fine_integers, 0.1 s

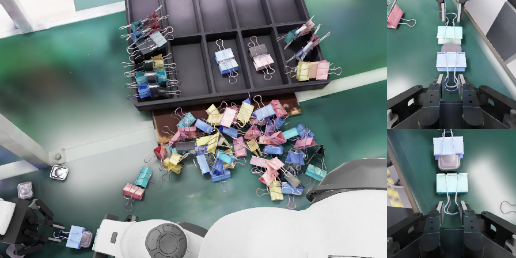R 260 256 34, 17 41 -90, 89 -45 -3, 25. L 327 402 44, -28 -52 -81, -91 42 4, 22. Camera 158 89 936, 36 -10 -93, -27 -96 0
25981,25573,3396,-24065,-14780,-5353,2464,32746,40158,4449,13935,-21470,4035,2184

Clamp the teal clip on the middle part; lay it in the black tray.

26274,25434,409,-24092,-15077,-5288,0,32363,38289,3374,13516,-21165,4491,7
